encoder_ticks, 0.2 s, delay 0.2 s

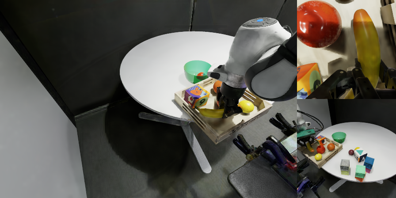R joints 29 14 -7 -154 4 166 -53, 375 137 65, -2 -2 -100, -95 32 1, 32. Camera 145 538 554, 66 -25 -71, -42 -90 -8
2373,2203,1968,295,2092,3938,1445,32

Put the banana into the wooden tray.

2340,2269,2005,308,2117,4008,1418,0
